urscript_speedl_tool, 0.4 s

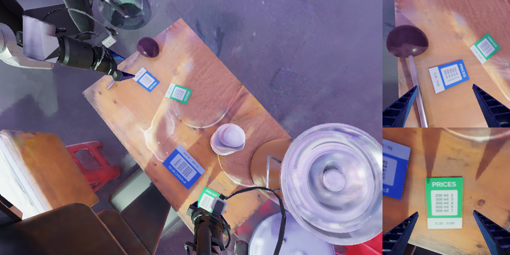R 73 709 -236, 12 96 24, 89 0 -45, 98. L -258 652 338, 60 77 21, 52 -17 -84, 97. Camera 761, 1 99 13, 100 -1 0

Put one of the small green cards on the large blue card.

speedl(in_tool([-0.006, -0.001, 0.018, -0.01, -0.01, 0.03]), a=5) # right
rq_move(14) # right
speedl(in_tool([0.000, 0.000, 0.000, 0.00, 0.00, 0.00]), a=5) # left
rq_move(13) # left
